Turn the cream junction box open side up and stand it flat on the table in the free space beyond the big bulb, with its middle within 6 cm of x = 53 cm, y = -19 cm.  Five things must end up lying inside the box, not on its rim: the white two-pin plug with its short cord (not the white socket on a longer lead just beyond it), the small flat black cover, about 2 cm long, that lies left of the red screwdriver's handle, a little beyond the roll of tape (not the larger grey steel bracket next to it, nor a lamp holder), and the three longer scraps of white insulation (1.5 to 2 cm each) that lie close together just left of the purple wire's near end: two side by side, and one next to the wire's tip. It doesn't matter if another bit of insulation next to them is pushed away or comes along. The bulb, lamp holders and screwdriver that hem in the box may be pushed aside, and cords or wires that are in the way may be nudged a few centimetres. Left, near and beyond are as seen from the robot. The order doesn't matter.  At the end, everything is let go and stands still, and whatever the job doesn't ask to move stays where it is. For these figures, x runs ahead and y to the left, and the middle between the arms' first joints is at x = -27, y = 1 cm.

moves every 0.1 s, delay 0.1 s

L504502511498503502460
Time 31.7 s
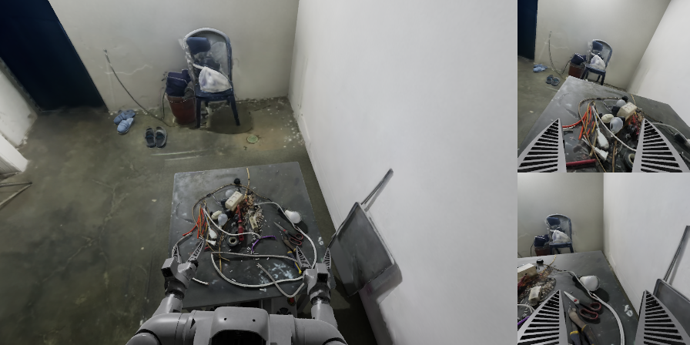C551 R559767362509539591600495492118e532728202 L425774366501536593595470510119e441730205

L508505521495506503460
L515505539493510506477e457575560
L521505552492513508500e449590597
L524503561491516510500
L520503563490516510500e398535631
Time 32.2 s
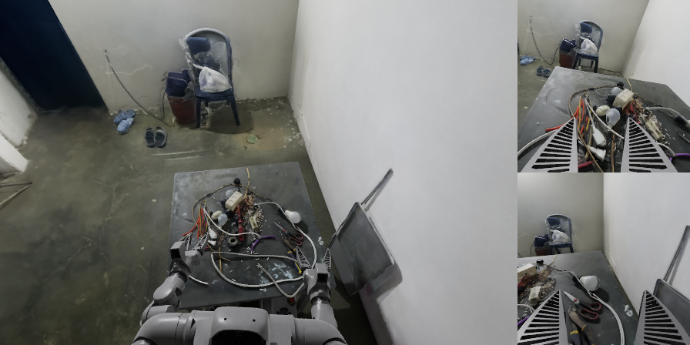C551 R559767362509539591600495492118e532728202 L431780380511549586598479499075e426754228

L509498543494510507500e414504584
L508506548490512510500e405483600
L511512562486515513500e404465628
L512513576484519516500e412446648
L505511586483519518500e428425655
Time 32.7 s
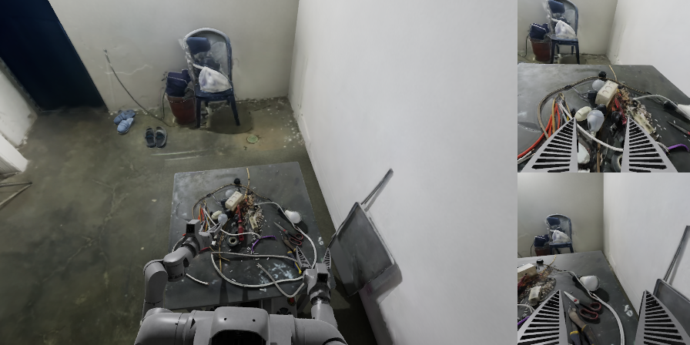C551 R559767362509539591600495492118e532728202 L446784398525560576597485480075e401759270

L494506590485517519500e451408644
L492502589487515517500e475399626
L494507577489513515500e496405602
L495513568490513513500e515415585
L495507551494509509500e518437557
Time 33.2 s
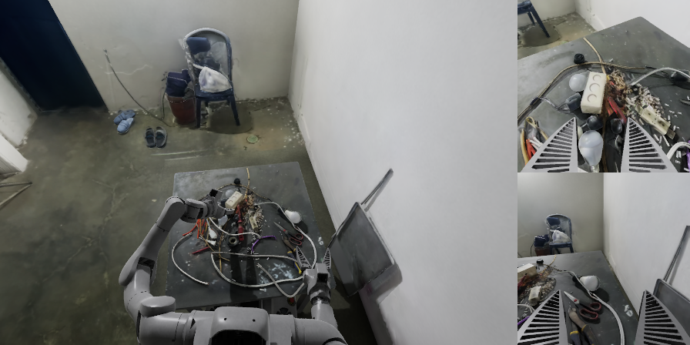C551 R559767362509539591600495492118e532728202 L454796428528583549588499452075e387728323

L499505534496506505500e517455538
L500495521
L500491511
L500497504
L501499502
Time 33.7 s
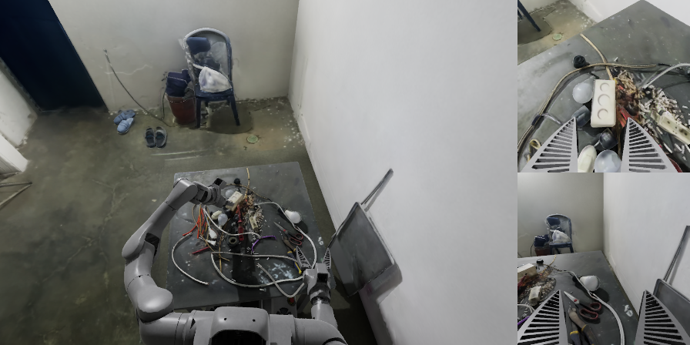C551 R559767362509539591600495492118e532728202 L453799439525587542584502446075e393712338

L501499501
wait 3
L503508505500501500500
L505517510
L507521513500501500500
L509522514501502500500e512492511
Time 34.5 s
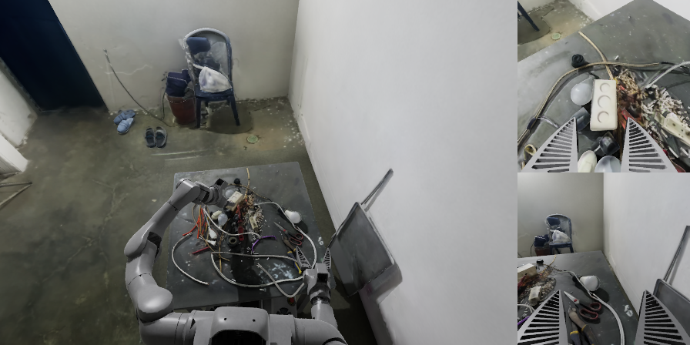C551 R559767362509539591600495492118e532728202 L455805442525587542583502445075e395711340

L509518513e511491510
L505510515
L503505509
L502502502
L501500500500501500460
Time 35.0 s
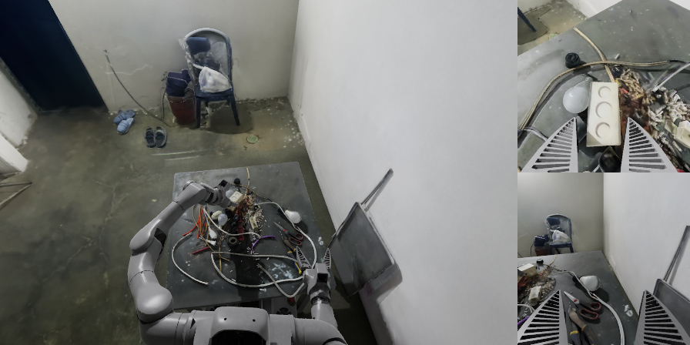C551 R559767362509539591600495492118e532728202 L458811446526587542583502444075e399710343

L500500499500501500460
L499500500500500500475
L500500500500500500480
L500500500500500500480
L500500500500500500480
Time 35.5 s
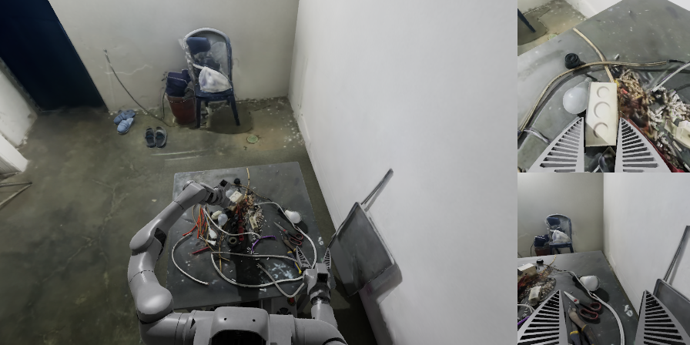C551 R559767362509539591600495492118e533729202 L458811446526587542582502443051e399709343

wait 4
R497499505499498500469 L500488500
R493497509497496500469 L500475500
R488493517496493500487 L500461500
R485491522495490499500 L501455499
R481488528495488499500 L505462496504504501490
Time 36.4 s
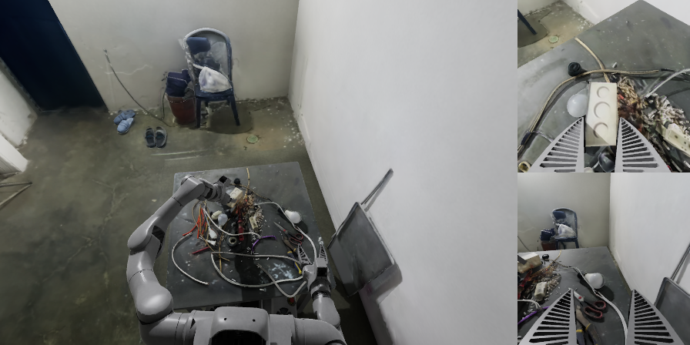C551 R557767366503545589600495499085e538740210 L458800446527587542582502444038e397706343

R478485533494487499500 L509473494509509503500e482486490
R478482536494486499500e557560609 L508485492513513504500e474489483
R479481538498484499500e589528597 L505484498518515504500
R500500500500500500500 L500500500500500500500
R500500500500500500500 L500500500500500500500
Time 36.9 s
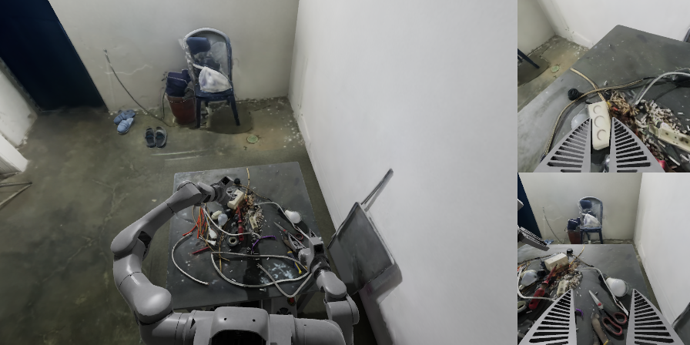C551 R548763378488551585598496517085e558765243 L462791445530581550573514433028e389702338

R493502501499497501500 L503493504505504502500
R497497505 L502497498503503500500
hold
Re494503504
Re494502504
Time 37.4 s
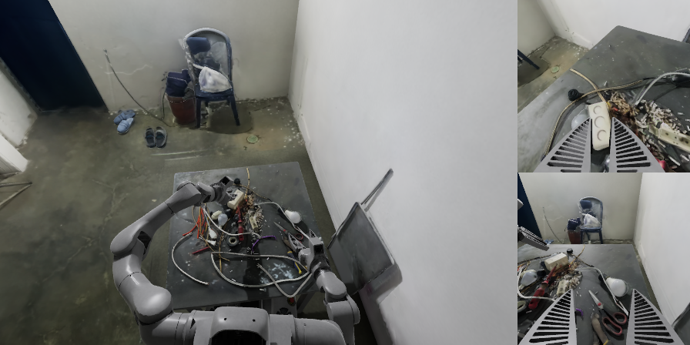C551 R547763378485552584598496519085e559764242 L463788446531579553571518432028e389702338

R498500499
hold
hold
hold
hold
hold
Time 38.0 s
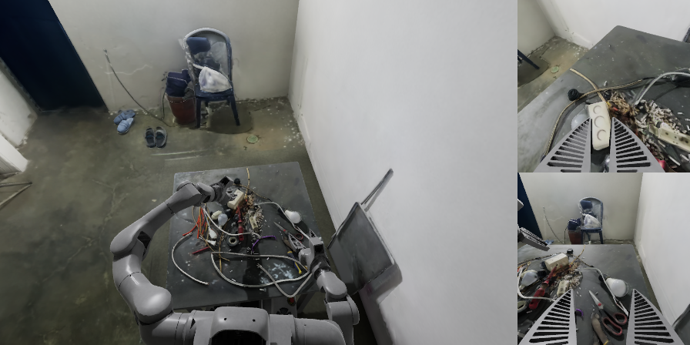C551 R547763378485552584598497520085e558765243 L463788446531579553571518432028e389702338

hold
hold
L494511496494492498540
L487521492488483496540
L485527489486482497528
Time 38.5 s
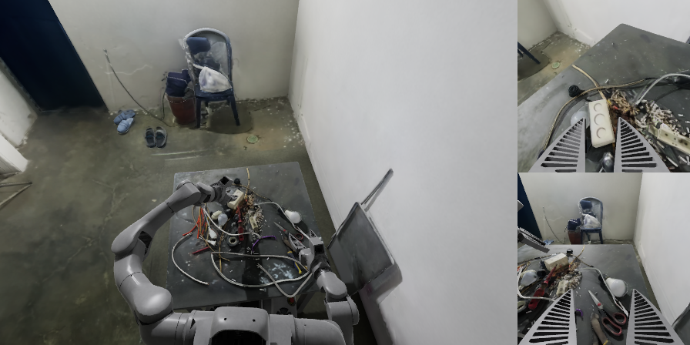C551 R547763378485552584598497520085e558765242 L460791444528582551579511440064e390703338

L488527487486484497511
L494515492492491498506e507499505
L498506497497498500500e501494502
L498496504
L500496503
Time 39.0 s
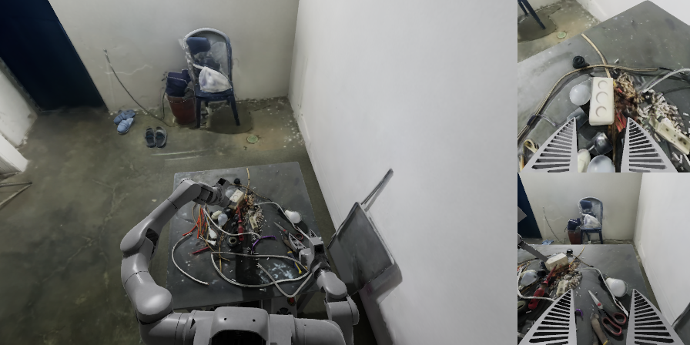C551 R547763378485552584598497520085e558765242 L456799439523587543587502450075e394706341

L500498501
hold
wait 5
L502510503500501500492
L503519506500502500492
L505524508500502499500
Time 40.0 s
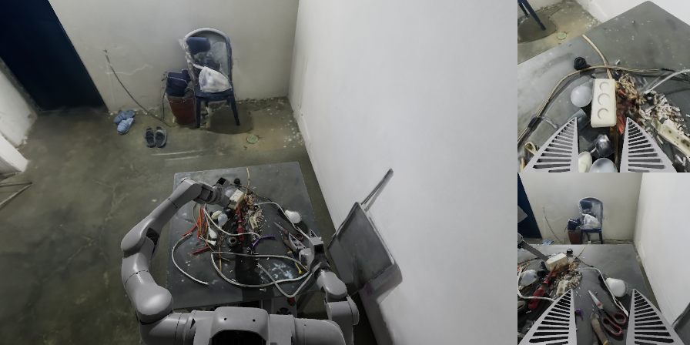C551 R547763378485552584598497520085e558765242 L456801441523587543586502450069e395706341

L506524509501502499500
L506522508501502500500
L505521506500502500500e510499507
L504512504e506497505
L501498506
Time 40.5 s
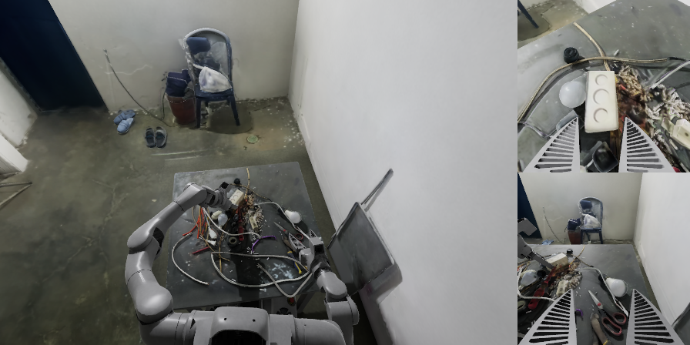C551 R547763378485552584598497520085e558765242 L458813444525587542584502447067e399707344

L501498503501500499463
L501500501500500499463
L501500501500500500480
L500500500500500500480
L500500500500500500480
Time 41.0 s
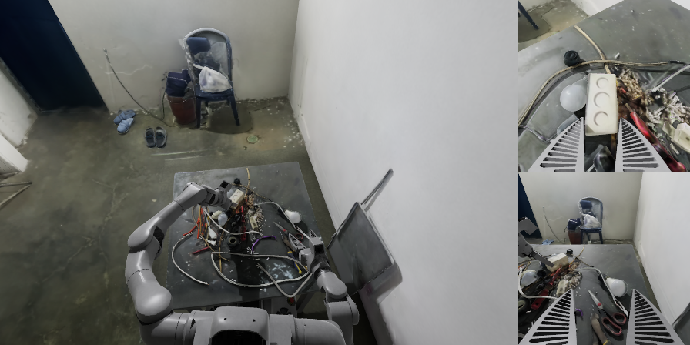C551 R547763378485552584598497520085e559765243 L459812445525587543585501447051e399706344

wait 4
R497499504499499500500 L500488500
R495498508498497500500 L500475500
R492494514497495499500e558497541 L501460500
R498494518496495498500e574487547 L501454499
R496492523494492497500e579479561 L505462497505505502490
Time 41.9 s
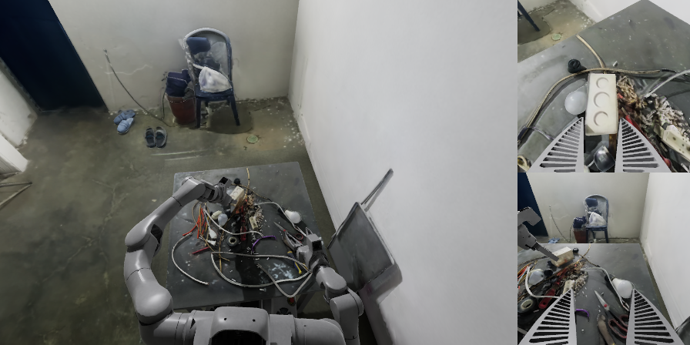C551 R542763380480554582597499525085e568764252 L459801444525587542585501447051e397703344

R495487530494490497500e575472572 L508472495510509503490
R495483535494489496500e568464578 L508484494514513504490
R493482537494489496500e558456572 L506491496517516504490e473497478
R496481537496490497500 L508495492517517504490e474498477
R493482534496490498500 L507490495518517504490
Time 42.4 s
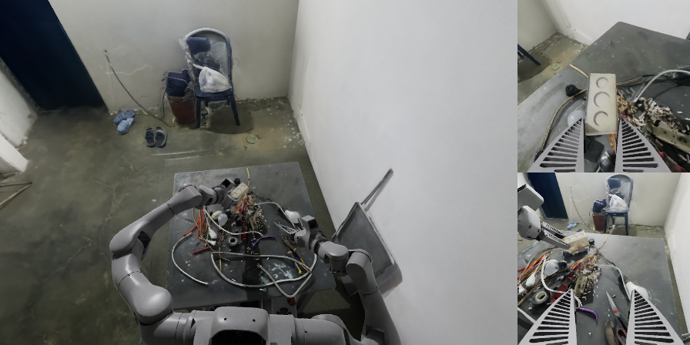C551 R536761391467565568590501543085e596751280 L463790444531578555571520432051e388701337

R489483532495490498500e530448548 L509493493517517504490
R491481532496490498500e527444545 L510496490517517504490
R495477535497491498500 L511496491517517504490
R494476537497492498500 L512498489517517504490
R491474536497491499500e491466552 L511497490517517504490
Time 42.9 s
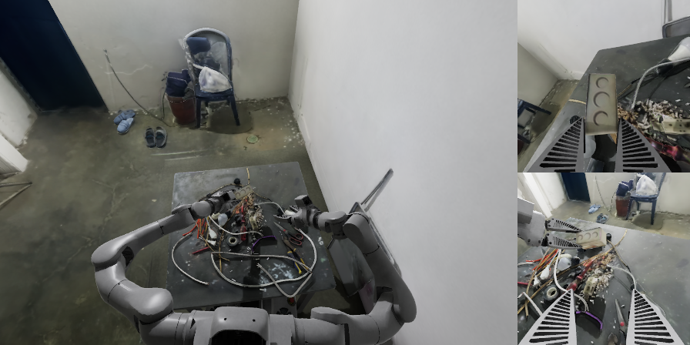C551 R528759404456574551580506560085e606731304 L469785444544560567545550426051e379701327

R487473535497490500500e489464548 L512498489516518504490
R489474534497491500500 L511497490517517504490
R485479530496490500500 L510498490517517505490
R482487524496489500500 L511499490517517505490
R481489522497490500500e486467528 L511498491517517504490e501514497
